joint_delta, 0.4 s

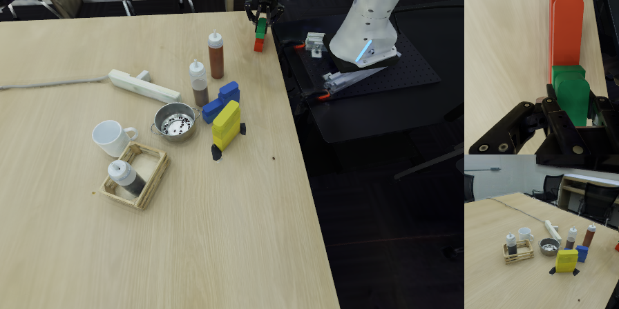R joints -14 3 -11 -169 18 173 -112, 278 -157 76, 2 1 -100, -92 39 -1, 31. Camera 548 592 621, -10 -44 -89, -98 21 1

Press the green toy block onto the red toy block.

R504533494512490511508469
